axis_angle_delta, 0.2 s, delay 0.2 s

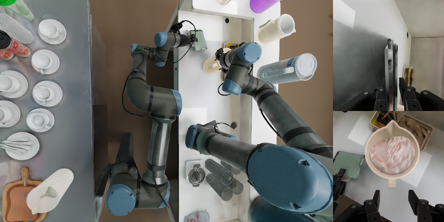R 397 -444 218, 4 -26 -97, -99 -15 0, 55. L 611 -459 12, -7 -91 -41, -3 -41 91, 23. Camera 353 87 972, -13 -20 -97, -33 -92 23

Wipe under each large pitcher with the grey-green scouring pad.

right position: 0.0 0.0 0.0; gripper: 5.5
left position: -0.2 -0.1 -0.4; rotation: 0.36 0.91 -0.22 0.3; gripper: 2.3
